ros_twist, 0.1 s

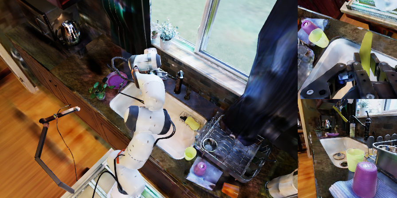R 431 156 277, -45 -59 -67, -54 78 -33, 21. Camera -128 -277 1429, 40 36 -84, 67 -74 0

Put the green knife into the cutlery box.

twist: {linear: {x: 0.032, y: -0.277, z: 0.050}, angular: {x: -0.37, y: 0.38, z: 0.71}}
gripper: {position: 0.000}
